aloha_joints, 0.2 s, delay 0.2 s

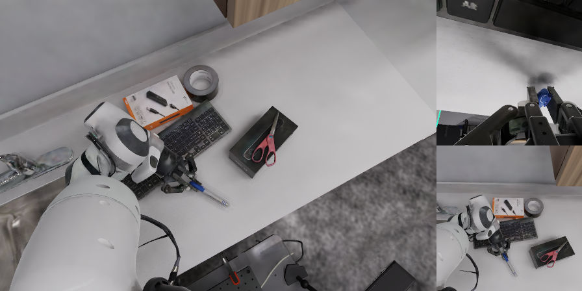R joints 10 28 -15 -110 -18 100 154, 448 -131 21, -60 -35 -72, 50 -87 1, 13. Camera 302 -132 776, 28 -15 -95, -48 -88 0
[0.177, 0.495, -0.264, -1.912, -0.313, 1.743, 2.690, 0.16]

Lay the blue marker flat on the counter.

[0.178, 0.490, -0.266, -1.912, -0.314, 1.739, 2.689, 0.63]
